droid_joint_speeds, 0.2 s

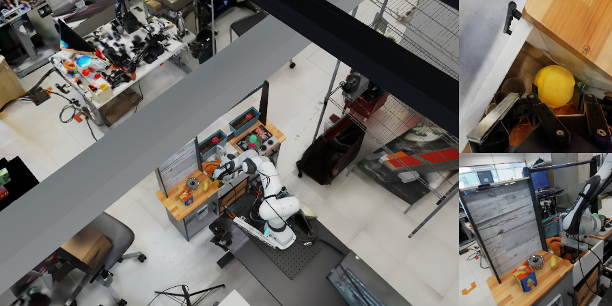R joints -24 77 20 -89 4 166 34, 627 0 105, 12 33 -94, 82 50 28, 50. Camera -612 942 3153, 39 -34 -86, -64 -76 1

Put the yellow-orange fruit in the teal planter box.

[-0.13, -0.36, 0.04, -0.40, 0.02, 0.02, -0.01, 0.88]
